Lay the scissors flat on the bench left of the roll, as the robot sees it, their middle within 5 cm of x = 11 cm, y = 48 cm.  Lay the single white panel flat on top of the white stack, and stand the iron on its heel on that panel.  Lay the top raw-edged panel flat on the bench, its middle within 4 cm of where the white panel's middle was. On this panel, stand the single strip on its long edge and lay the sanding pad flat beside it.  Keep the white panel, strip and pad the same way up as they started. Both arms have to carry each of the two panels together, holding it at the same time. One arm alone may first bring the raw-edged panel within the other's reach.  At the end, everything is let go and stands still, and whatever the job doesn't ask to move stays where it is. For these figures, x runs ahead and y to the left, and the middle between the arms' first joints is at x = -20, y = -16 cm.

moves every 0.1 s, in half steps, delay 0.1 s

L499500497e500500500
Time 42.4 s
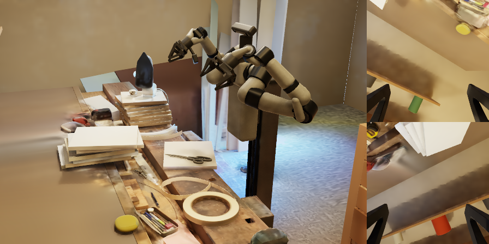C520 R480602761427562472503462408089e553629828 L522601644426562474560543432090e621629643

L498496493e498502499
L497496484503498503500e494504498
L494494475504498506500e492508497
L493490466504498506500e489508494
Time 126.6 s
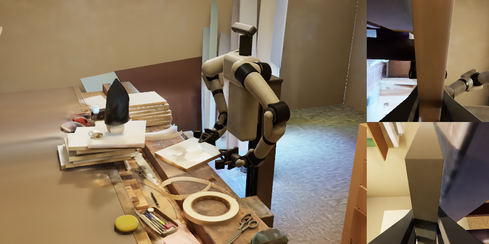C520 R518707736438506422505600503022e538633824 L543706712440500580495400497023e590628631

R502500501500498500540 L502498505502500501540
R501498503500498500529 L488496498499500504530
R502500501500500500514 L485498495499498504516
R500498500500500500506 L489500496499498504508
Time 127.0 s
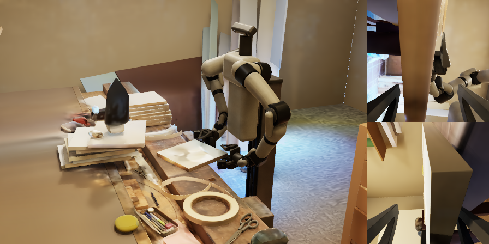C520 R518707736438506422505600504071e538633824 L545706714441500581493400495073e591628631

L493500495
L495502496
L497500497
R510500512 L511502481
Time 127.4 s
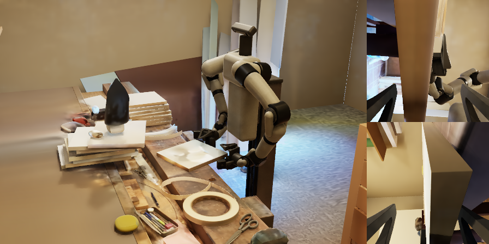C520 R518707736438506422505600504071e538632825 L544706713441500580494400496074e591627631

R520500527 L526502463
R531502539 L538506448
R539506544 L545508440
R537508543 L541498440
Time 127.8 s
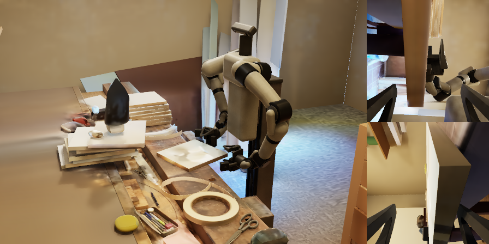C520 R522705741438504421503600502071e538630826 L550706706440499580495400495074e592624630

R534508542 L535490440
R520506527 L527482437
R510506512 L523478436
R502506505 L521476435
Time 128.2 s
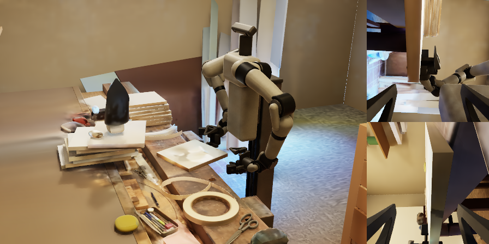C520 R526706745439504421504600503071e538628827 L555702694440498580495400495074e594617628

R503506503 L523478438
R503506503 L515486459
R504506506 L512488466
R505504504 L512486466
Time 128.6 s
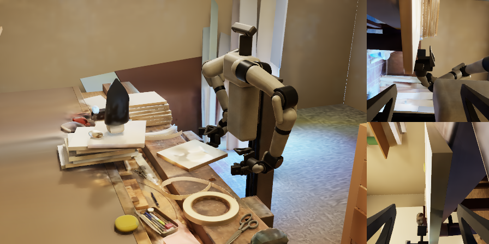C520 R526706746438505421504600503071e538628827 L558699685440499580495400495074e595610627

R502502501 L511486464
L511492470
L508492477
L509492482
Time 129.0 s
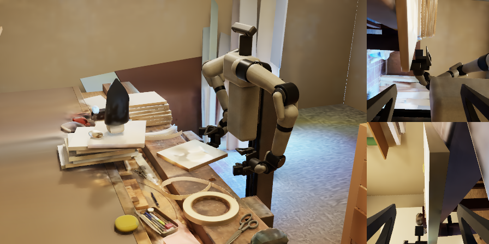C520 R526706746438505422505600503071e539628827 L559696680440499580495400495074e596607627

L508494479
L507496481
L505494485
L505494485
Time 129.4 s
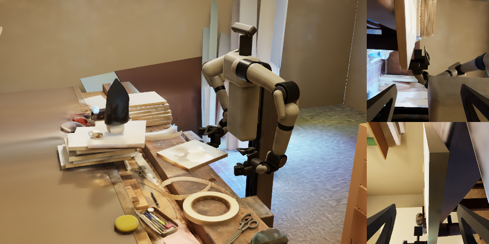C520 R526706746438505422505600503071e539628827 L560695677440499580495400495074e596605627

L506494483
L506498489
L505500493
hold
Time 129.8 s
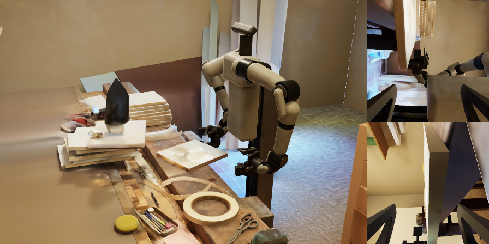C520 R526706746438505422505600503071e539629827 L561695676440499580495400495074e596605627

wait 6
R509500503505498508500
R518498504511496517500
R527492501516492527500
R529488496518490532500
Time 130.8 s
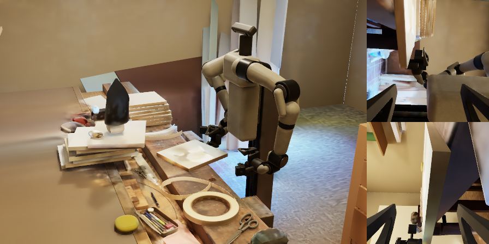C520 R529706747439505421494599511071e540629826 L561695675440499580495400495074e596605627

R529484498520486533500
R524480498521484531500
R513474500519482530494
R502472501518480532494
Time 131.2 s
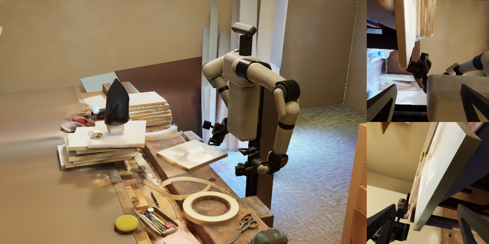C520 R535702747447504415472593522069e540629826 L561695675440499580495400495074e596605627

R482468504516474531494
R471468504518472528500
R456472503517468523500
R452472497517466519500
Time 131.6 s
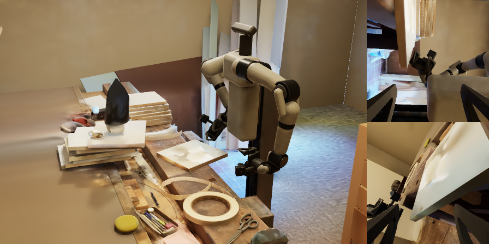C520 R531697747463507407452584526063e535621827 L561695675440499580495400495074e596605627

R452476497518464515494
R458478498519462513494
R468484501517466519493
R475484504516468525500
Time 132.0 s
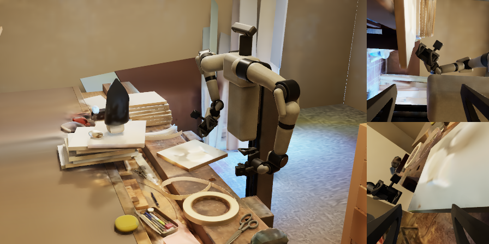C520 R524694747485516402438576522056e529609827 L561695675440499580495400495074e596605627

R473490503515472529495
R461490503514476533500
R446490497513476535500
R444492497514474533500
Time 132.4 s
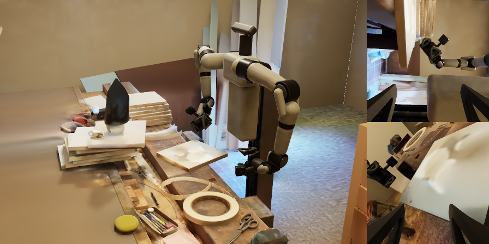C520 R519693748499524403422561516051e526603826 L561695675440499580495400495074e596605627

R436490494512472530500
R435490491511468529500
R437492492509466527495
R437494492510464525495
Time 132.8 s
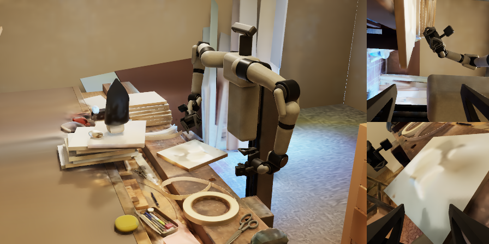C520 R506692747512533406410544503049e524600826 L561695675440499580495400495074e596605627

R442498496510466521495
R448498496506472519500
R462500499503478514500
R479500499504484508500
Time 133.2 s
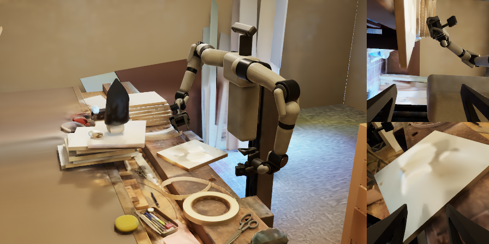C520 R497692747526540412407533488045e522601825 L561695675440499580495400495074e596605627

R480500501504486508500
R480500503503486510500
R477500504503488510500
R482498504504490508500
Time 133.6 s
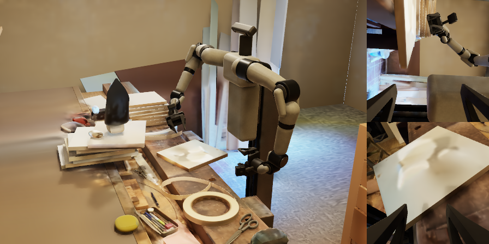C520 R493692747530542415406530482045e521603825 L561695675440499580495400495074e596605627

R484500503504490508500
R484500503504490508500e500510506
R482500504504490508500e500512506
R501504504503492503500
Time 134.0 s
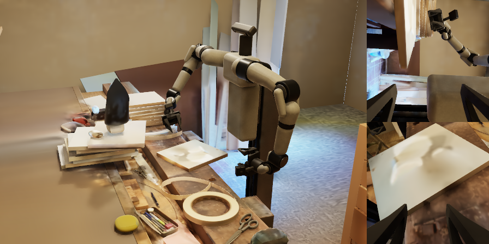C520 R487690747531546417405522477045e520604825 L561695675440499580495400495074e596605627

R516512508503496497500
R506504502
R502500501
hold
